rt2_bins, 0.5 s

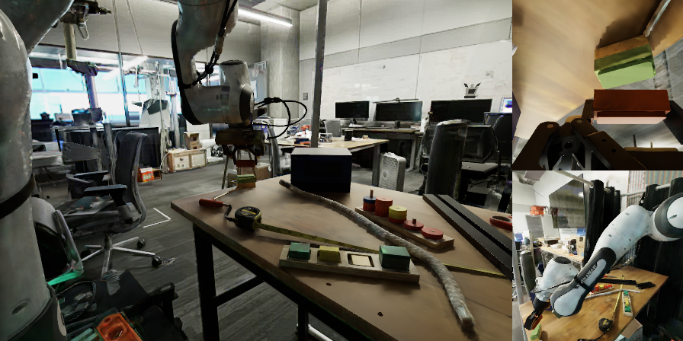R 624 421 90, 36 31 -88, -66 75 0, 64. Camera 62 -300 259, 63 75 -21, 76 -65 -2

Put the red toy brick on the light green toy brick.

0 131 130 117 156 103 179 181
